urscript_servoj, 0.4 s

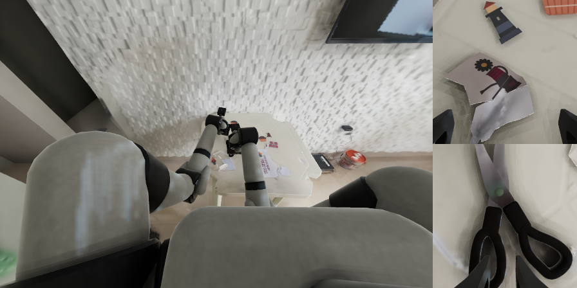R joints 14 -17 -25 -122 -24 89 1, 515 -27 35, 51 7 -86, 13 -99 0, 18. L joints -14 -9 -12 -84 -4 56 -2, 678 41 36, 68 -17 -72, -27 -96 -3, 75. Torso joints 440. Base. Camera 64 63 549, 69 0 -72, 1 -100 0
servoj([0.2500, -0.2953, -0.4306, -2.1314, -0.4251, 1.5536, 0.0131]) # right
rq_move(205) # right
servoj([-0.2498, -0.1583, -0.2042, -1.4653, -0.0716, 0.9817, -0.0419]) # left
rq_move(41) # left
set_torso([0.440])
set_base([0.000, 0.000, 0.0000])

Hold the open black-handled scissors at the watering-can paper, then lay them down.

servoj([0.2533, -0.2953, -0.4306, -2.1314, -0.4359, 1.5550, -0.0002]) # right
rq_move(202) # right
servoj([-0.2503, -0.1592, -0.2018, -1.4653, -0.0735, 0.9797, -0.0375]) # left
rq_move(40) # left
